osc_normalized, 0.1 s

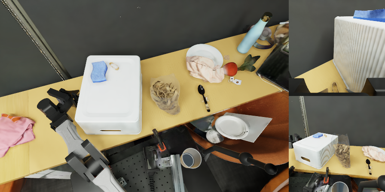R 618 275 36, 85 -50 -13, -51 -86 0, 34. Camera 150 0 827, 45 -7 -89, -15 -99 0

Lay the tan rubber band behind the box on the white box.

[-0.002, -0.006, -0.016, -0.002, 0.006, 0.001, 0.08]
